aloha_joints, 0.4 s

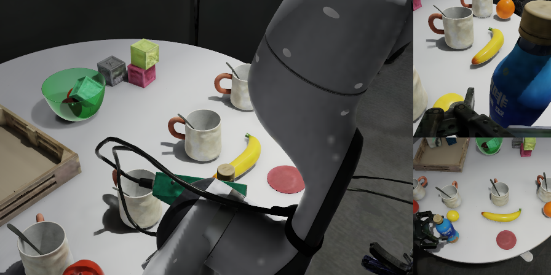R joints 20 37 5 -120 -76 110 -24, 530 19 114, 29 -84 -46, -94 -34 3, 88. Camera 195 574 817, 43 -64 -64, -83 -55 0
[0.349, 0.649, 0.087, -2.102, -1.329, 1.916, -0.423, 1.00]

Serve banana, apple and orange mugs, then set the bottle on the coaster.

[0.326, 0.652, 0.076, -2.119, -1.355, 1.973, -0.384, 1.00]
